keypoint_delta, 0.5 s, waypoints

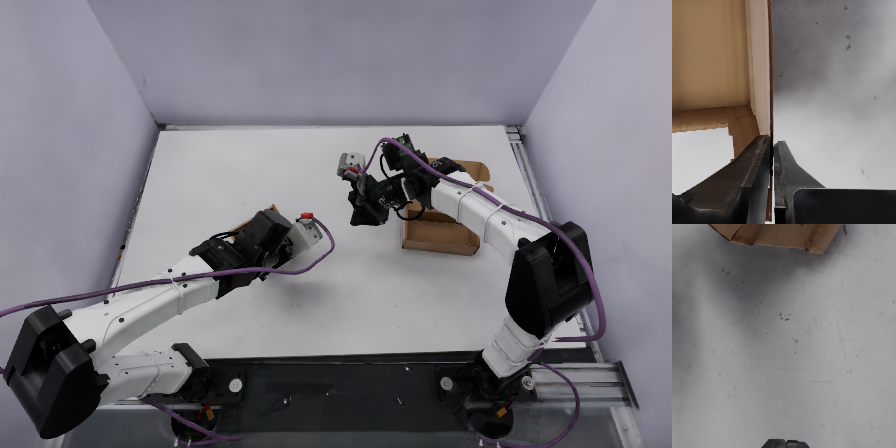R 39 702 435, -75 65 9, 18 7 98, 0. L -157 742 368, 14 79 60, 55 44 -70, 1. Camera 862, 0 86 51, 100 0 0

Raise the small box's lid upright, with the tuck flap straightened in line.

R509480494487481500485479500 L452465559527522440533535438
